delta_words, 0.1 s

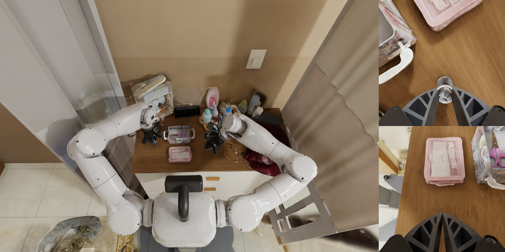R 94 1019 530, -50 87 -2, -5 0 100, 0. L -201 1058 593, 7 100 -3, -47 1 -88, 23. Camera 1104, 0 83 55, 100 0 0

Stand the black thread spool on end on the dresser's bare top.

R right 0 tipaway 0 L down 7 near 1 tipaway 0 close 10
